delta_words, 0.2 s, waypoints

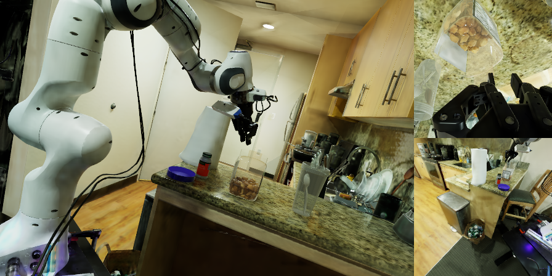R 197 146 1071, 38 87 30, -54 -5 84, 32. Camera 351, 4 16 99, 97 -26 0

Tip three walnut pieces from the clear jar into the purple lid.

R right 13 up 2 near 1 tipnear 2 cw 1 tipright 2 close 1
